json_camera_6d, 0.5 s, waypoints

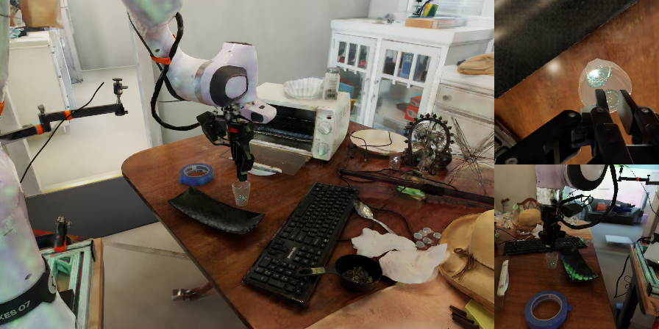R -15 30 915, 1 89 46, -35 -43 83, 17. Camera 542, -1 -89 -46
{"arm": {"position": [-0.015, 0.030, 0.915], "rotation": [-0.938, 0.164, -0.305, -0.346, -0.430, 0.834], "gripper": 0.017}}

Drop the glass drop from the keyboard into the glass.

{"arm": {"position": [-0.017, 0.047, 0.922], "rotation": [-0.938, 0.167, -0.304, -0.347, -0.426, 0.836], "gripper": 0.000}}
